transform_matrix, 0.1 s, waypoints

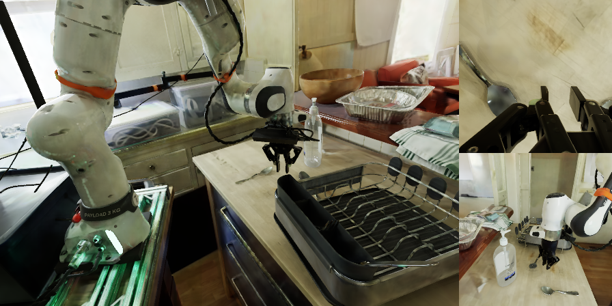R 507 200 59, 2 0 -100, -82 57 -2, 29. Camera 284 -546 509, 5 90 -43, 99 -11 -11
matrix: -0.568 -0.823 0.022 0.507 -0.823 0.568 -0.005 0.200 -0.008 -0.020 -1.000 0.059; gripper: 0.029

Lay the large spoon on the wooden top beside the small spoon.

matrix: -0.267 -0.964 0.003 0.548 -0.964 0.267 -0.001 0.168 0.001 -0.003 -1.000 0.059
